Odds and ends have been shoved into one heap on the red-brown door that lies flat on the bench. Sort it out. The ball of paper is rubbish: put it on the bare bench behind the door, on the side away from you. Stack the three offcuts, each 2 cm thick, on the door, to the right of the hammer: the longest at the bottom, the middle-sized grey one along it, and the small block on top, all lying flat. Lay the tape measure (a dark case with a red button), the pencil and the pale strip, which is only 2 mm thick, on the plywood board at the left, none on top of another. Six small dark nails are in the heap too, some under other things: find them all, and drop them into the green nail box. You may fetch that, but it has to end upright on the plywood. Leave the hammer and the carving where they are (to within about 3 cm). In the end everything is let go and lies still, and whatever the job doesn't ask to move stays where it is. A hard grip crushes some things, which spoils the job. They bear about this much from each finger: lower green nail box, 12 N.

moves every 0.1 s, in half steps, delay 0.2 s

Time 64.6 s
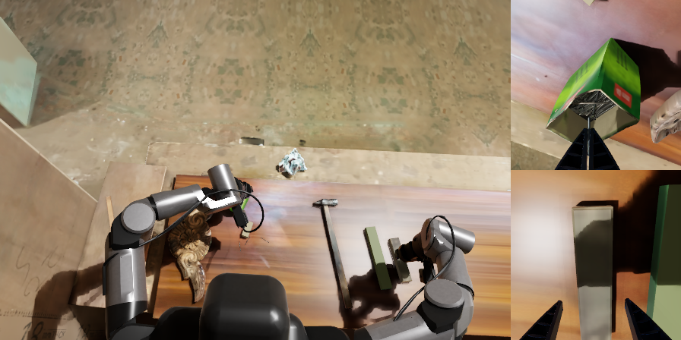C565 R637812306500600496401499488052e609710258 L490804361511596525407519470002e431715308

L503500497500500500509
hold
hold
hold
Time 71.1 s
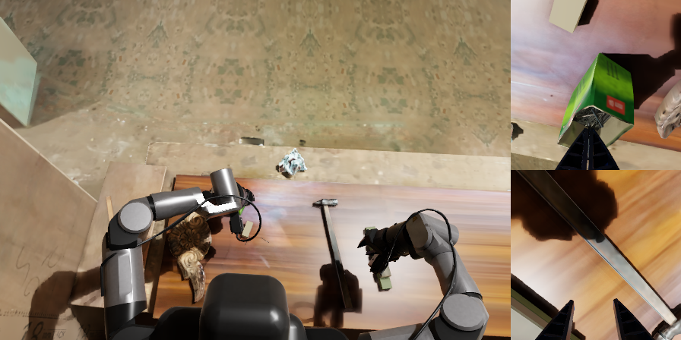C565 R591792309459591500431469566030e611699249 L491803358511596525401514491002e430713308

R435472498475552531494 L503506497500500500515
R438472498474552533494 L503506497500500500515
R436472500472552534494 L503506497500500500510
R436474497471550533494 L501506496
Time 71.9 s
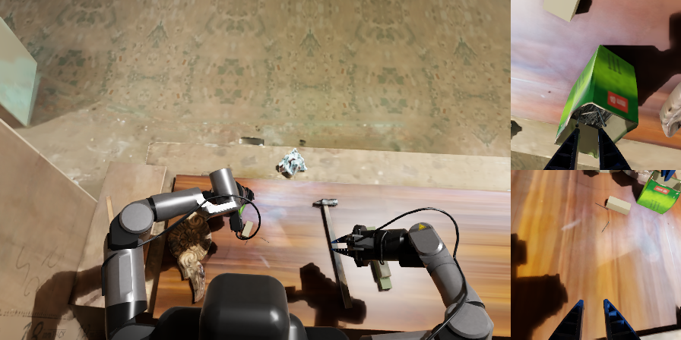C565 R564779309424564515512491599016e612697244 L491804358511596526401514491015e430716308

R484494497492512509500
R494498498
hold
hold
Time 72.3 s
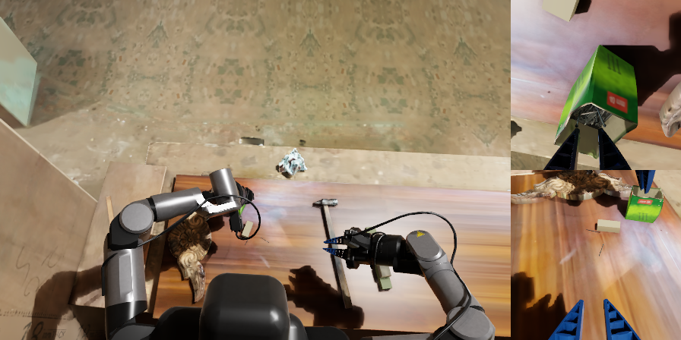C565 R560778309421559519523499597016e612697243 L491804358511596526401514491015e429716308

hold
R475516510492504485500 L488480492492492493500
R452534519484506473500 L476462482488484487500
R428532522484502470500 L450450472477470475500
R432526526490504472500 L465472477482478481500
R431526524491502474500 L452472476480472477500
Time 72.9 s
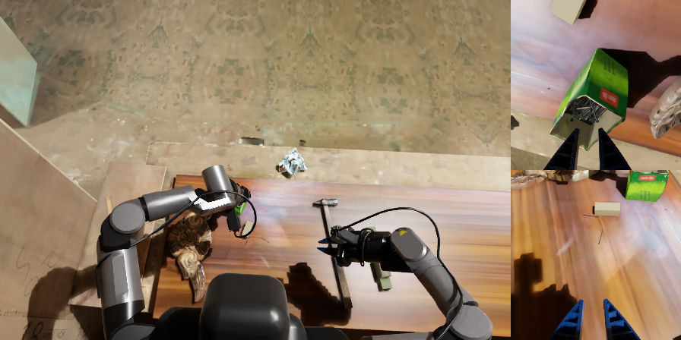C565 R554785311434573515529507595016e611697247 L487799354519597517405523478015e422714307

R436526524490502472500 L474480475483482483500
R428532522487502470500 L446474476477472480500
R435528525491504471500 L471482475482480484500
R421538526486504464500 L447476475479470479500
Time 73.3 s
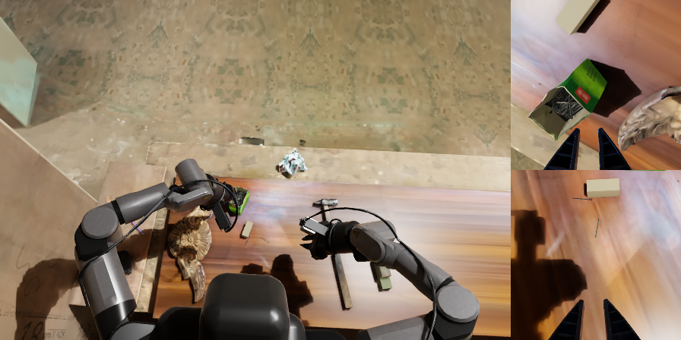C565 R542792315452587511537510592016e606700260 L480794348530595507414531459015e409712302

R438530522488502471500 L471480475483480483500
R418538529488502463500e389528623 L445476475473472482500e444510464
R407560538481516443500e325546644 L442464454459464471500e433514452
R397556532485506457500 L416460453453454469500
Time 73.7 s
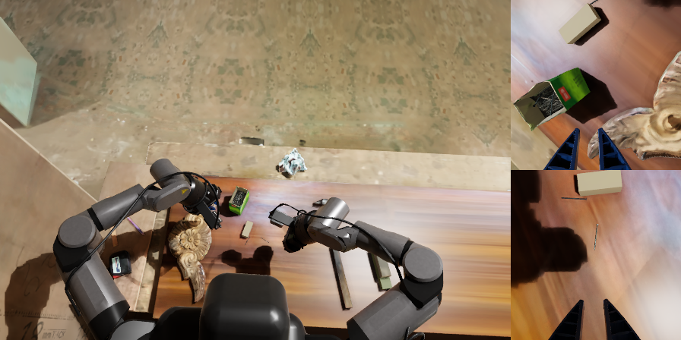C565 R530801320477597503547509588016e590704282 L472790343542591499427533440015e397713296

R431548524493502472500 L422460450450456469500
R475528513496504486500 L420462451447458472500
R488506505 L423462454449460473500
R502498504 L440470466461470481500
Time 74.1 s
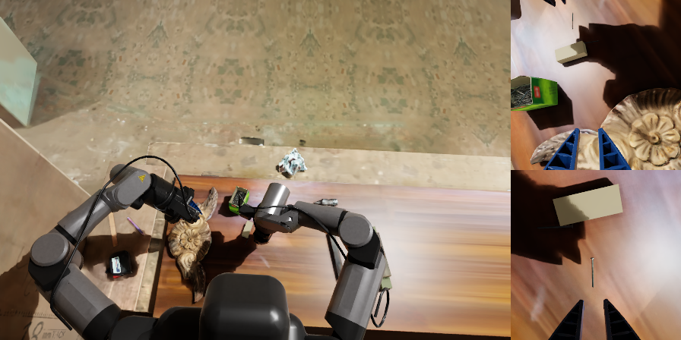C565 R515811324499600495552505585016e567711298 L456781332563576484457517411015e386714286

L453480475471478485500
L479488487485488492500
L490496496
L500496500
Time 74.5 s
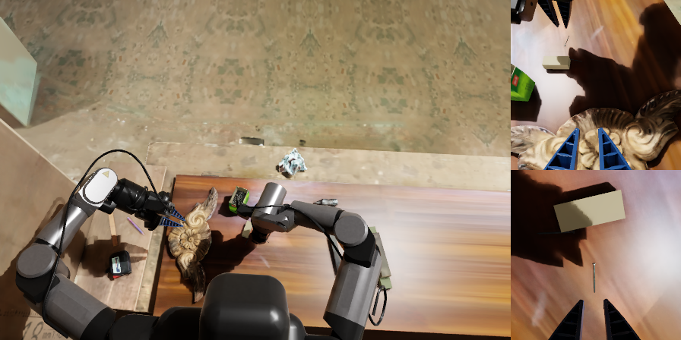C565 R515811325499600495552505585016e565711299 L446777326574564480474500404015e381714280

L499496502
L499496502
L499496502
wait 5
R498522499
R497542497
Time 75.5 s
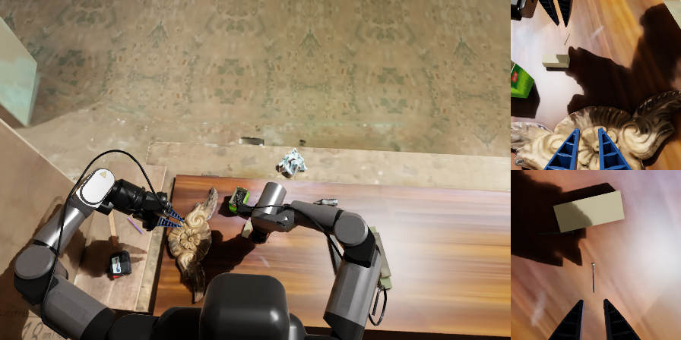C565 R515810325499600495552505585016e565712299 L446777326574564480474500403015e380714280

R498560493
R500562494
R501546493
R501528493
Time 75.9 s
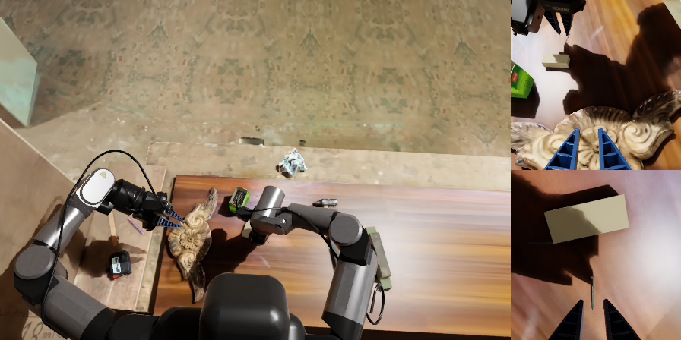C565 R515820325499600496551504586016e563716299 L446776326574564480474500403015e380714280

R500514497500500500495e501520498
R500508497498500499495e503518497
R498504496498502499495
R498502499500500500495
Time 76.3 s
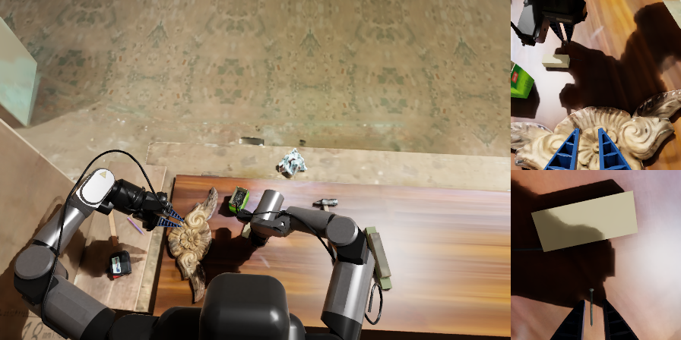C565 R515823324500600495551504586012e562720299 L446776326574564480474500403015e380714280

R500502497500500500495
R500502497499500502495
hold
hold
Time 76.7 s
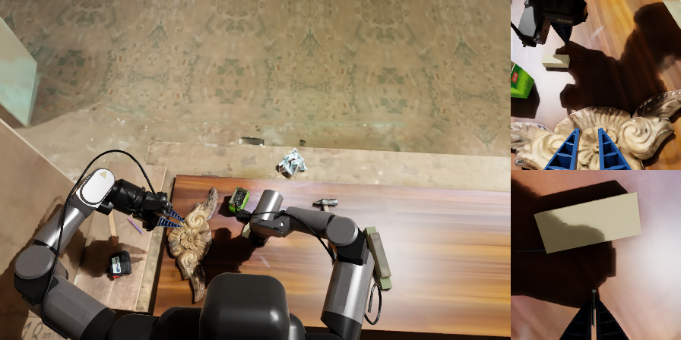C565 R515823324500600495551504586001e563720299 L446776326574564480474500403015e380714280

R501484498
R501468498
R497450503502500501507
R496444505
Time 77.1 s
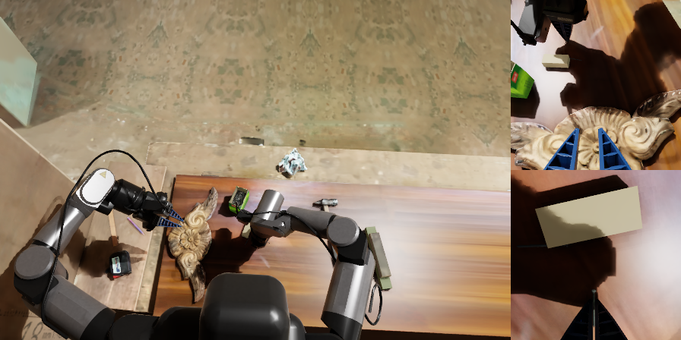C565 R515821323500600494551505586001e564719299 L446776326574564480474500403015e380714280

R496464505
R496486505
R499496502
R499496502
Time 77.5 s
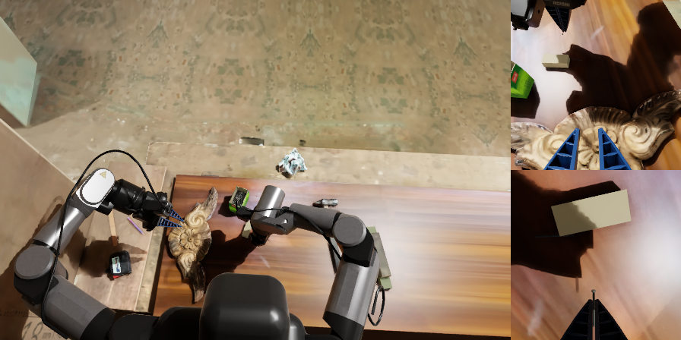C565 R515814324499600495551504586001e565715299 L446776326574564480474500403015e380714280

R499496502
R499496502
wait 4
R497476503501498498500
R496452505501496498500
R474446538513474503500
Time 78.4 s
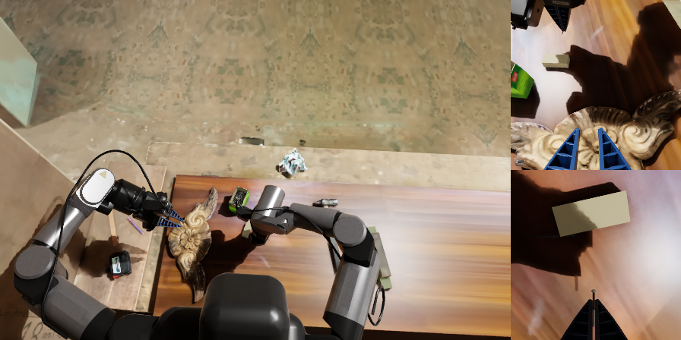C565 R515813324500600495551504586001e565714299 L446776326574564480474500404015e380714280

R457452566524452506500
R445472577530444505500
R441490579530442505500
R443500577530442500500
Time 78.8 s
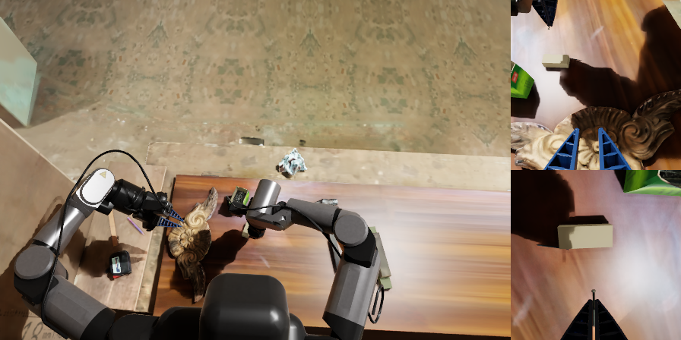C565 R508803335497600509524492597001e562710300 L446776326574564480474500404015e380714280

R445502577531444498500
R445502574531446495500e472526505
R451504574531448495500e472530505
R458512551521462497500
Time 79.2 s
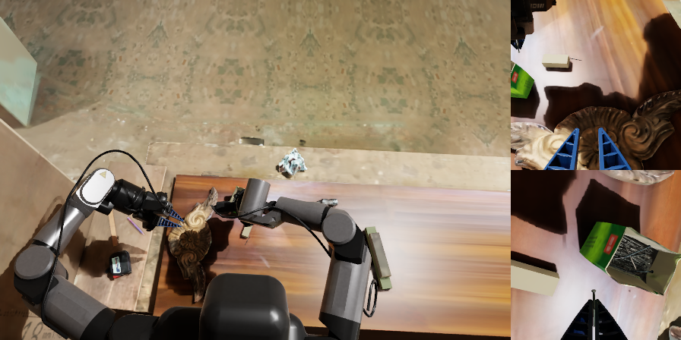C565 R497802352490595529481469593001e556712301 L446776326574564480474500404015e380714280

R474518536515474498500
R487516515507488498500
R499512502
R501506498500500500514
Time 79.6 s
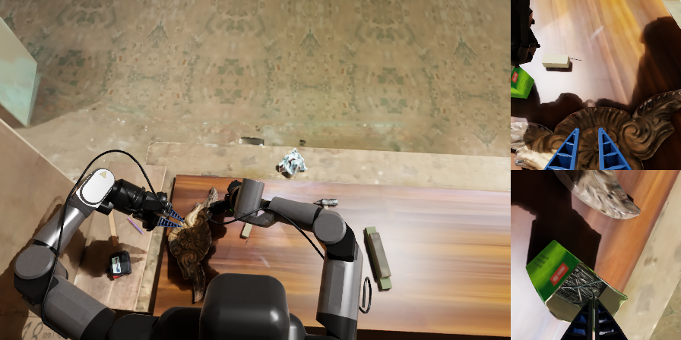C565 R490804360484591538461459583001e553715301 L446776326574564480474500404015e380714280

R501506498500500500514
R501506498500500500509
R501506498
hold
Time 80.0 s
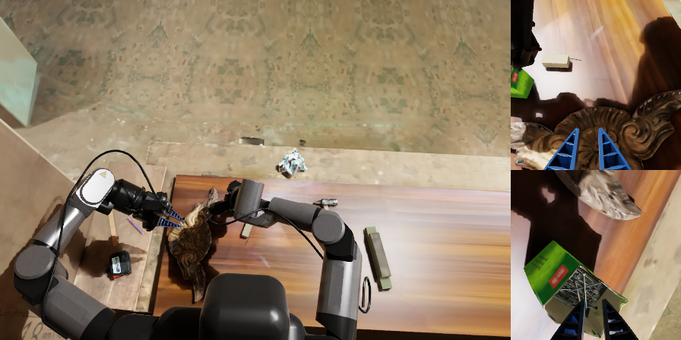C565 R490805360484591538461459582015e552716301 L446776326574564480474500404015e380714280

hold
hold
hold
R503486487494490495525
R507472474491480489525
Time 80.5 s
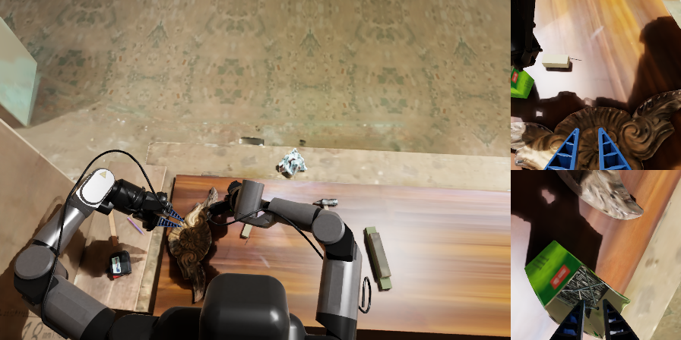C565 R490805360484591538461459583015e553715301 L446776326574564480474500404015e380714280

R516472458485462481514
R524486439477446475500
R526492435474442478500
R526492435472442481500
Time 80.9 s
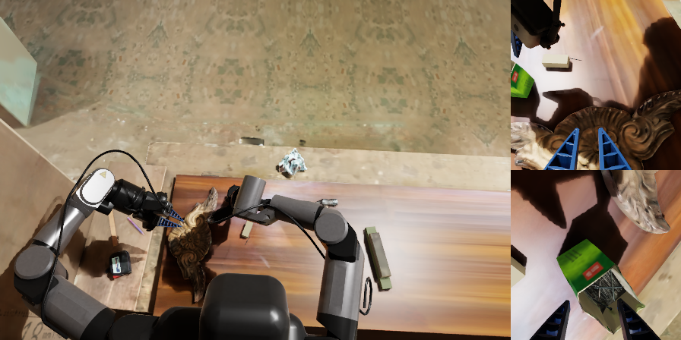C565 R493803350489597522435476572039e553712302 L446776326574564480474500404015e380714280

R526512435472444483500
R520532438472444486500
R514552459483468493500
R505562486494490498500
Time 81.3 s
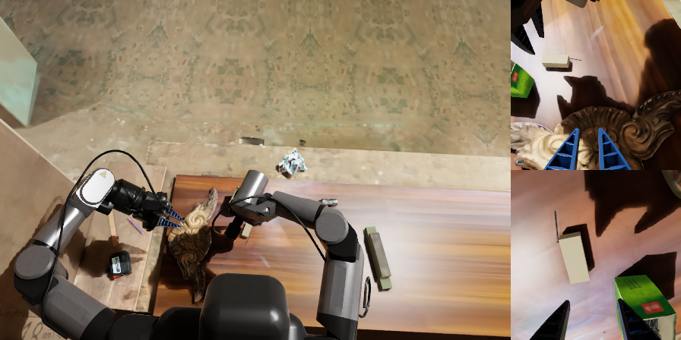C565 R499805336498600498408498539039e552713302 L446776326574564480474500404015e380714280

R504540495
R501514496
hold
hold
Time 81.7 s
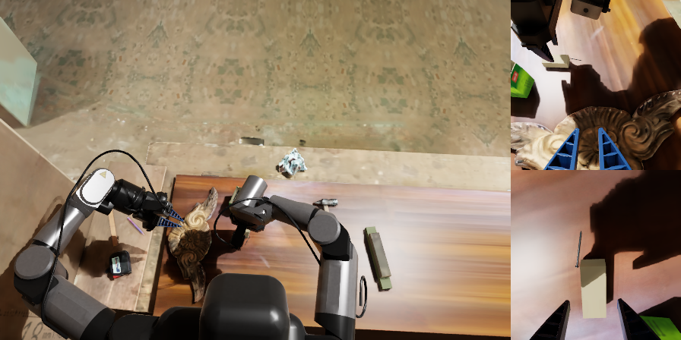C565 R499813333499600495406500535039e550718301 L446776326574564480474500404015e380714280

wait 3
R502520504
R502542504500502500500
R503544497
R501534496
R500518497498500499461
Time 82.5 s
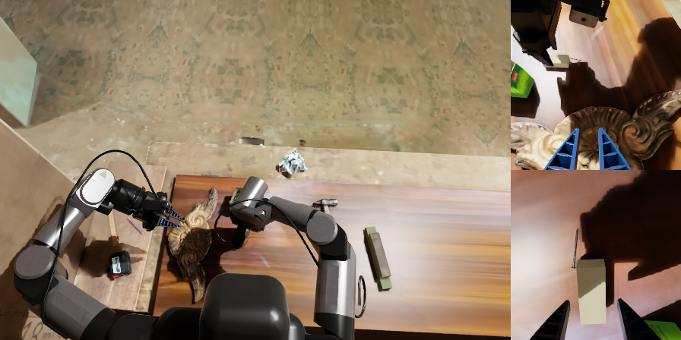C565 R499819334499600496406500535039e549721301 L446776326574564480474500404015e380714280

R500508497498500499461
R500502497500500500475
R500502497500500500478
R500502497500500500478
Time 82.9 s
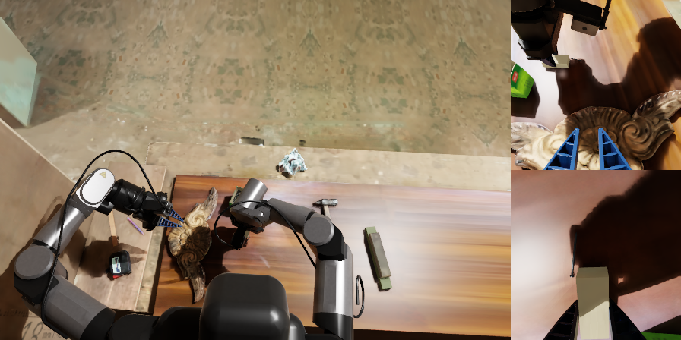C565 R499821334499600495406501535023e548723301 L446776326574564480474500404015e380714280

R500502497500500500478
R500484497
R501466498
R500450506
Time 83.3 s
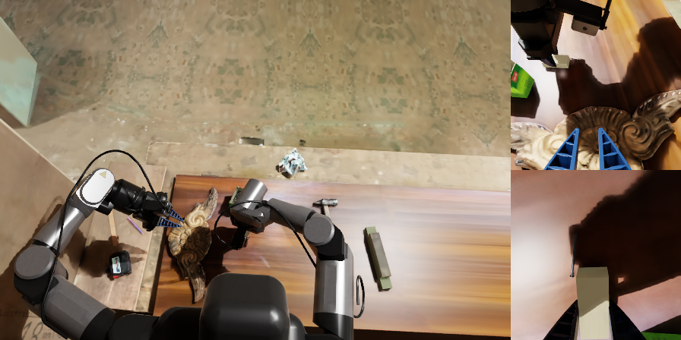C565 R499820333499600495406501535023e549722301 L446776326574564480474500404015e380714280

R499444507
R498464506
R498484506
R500496503
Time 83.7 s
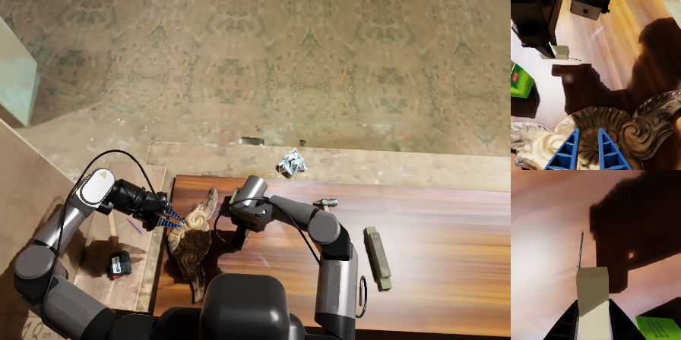C565 R500812334499600495406501535023e550718302 L446776326574564480474500404015e380714280

R500496503
R500496503
R500496503
R499496502
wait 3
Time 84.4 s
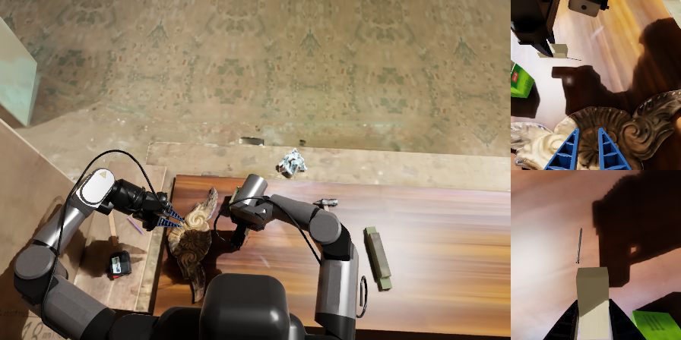C565 R499812334499600496406500535023e552716301 L446776326574564480474500404015e381713280

hold
R511476499 L518512500494490510500
R522452496500498500490 L538522499488480519500
R567454490500492500490 L563534495482468532500
R606468479500486500490 L575542494477460541500
R578486484500494500490 L553524494487478526500
R579500479500492500490 L553526494489480525500
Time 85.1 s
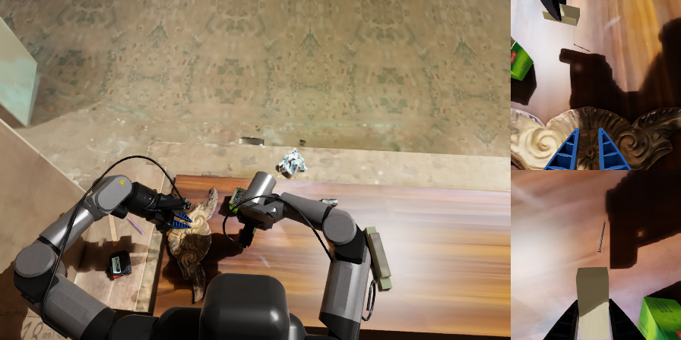C565 R512803332499600496405500530023e561711300 L457783326562578487501483401015e382711282

R553504485500492500490 L538524499490478520500
R587504480498494499490 L558526492490478523500
R553502483499494502490 L537524498490478520500
R585504482498494499490 L559526491490478523500
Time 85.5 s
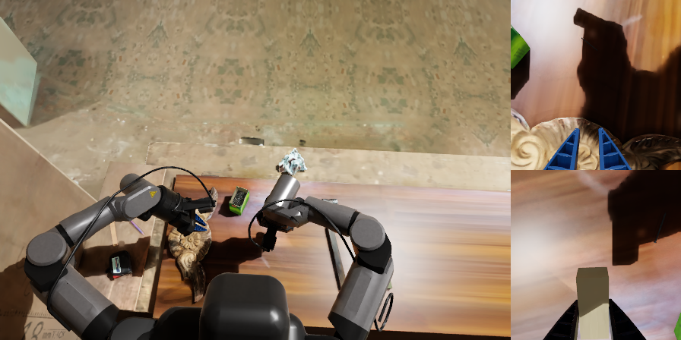C565 R525802329499600496403500524023e575708295 L465789326550586491523477405015e389709289

R553502485499492502490 L538522499491476522500
R585504482498494499490 L563528492492474527500e570508548
R607502472499486502490 L574544498490452539500e604512560
R640504469498488499490 L600550489489448543500
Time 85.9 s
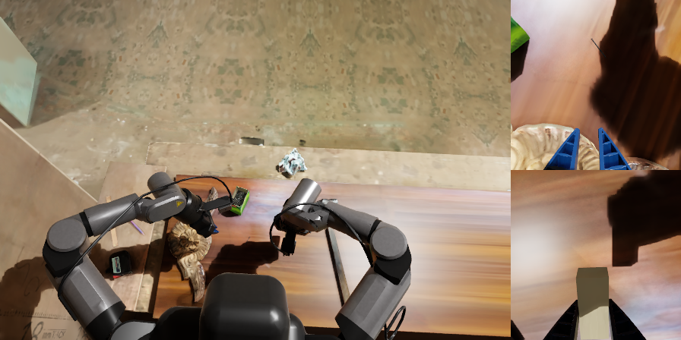C565 R539802326499600496402500518023e587706287 L475794326536593492545476414015e402709298

R637504466498490499490 L593552494493446544500
R634504466499488502490 L590552494497448543500
R635504465499488502490 L564550497499462531500
R638504467498490499490 L545548497500478521500
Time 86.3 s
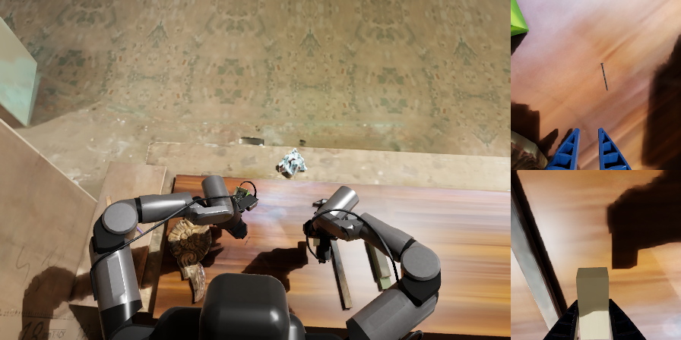C565 R566802320499600495400500507023e600703274 L493804324508600495581490443015e427711307

R638502467498490499490 L516530500498488511500
R637502469500490500490e530500436 L507510498
R635502467500490500490e524504446
R632504465497490500490 L501502496
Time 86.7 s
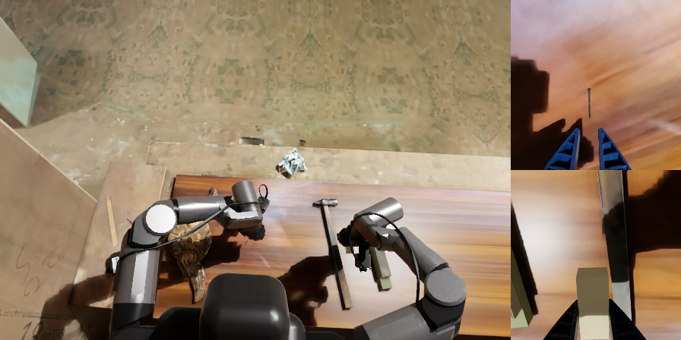C565 R594802315500600496400500496023e607701261 L499810324500600495587498452015e443715308

R606504473497494500490 L501502496
R579502479498498499490 L501502496
R539504486 L500502497
R515504492
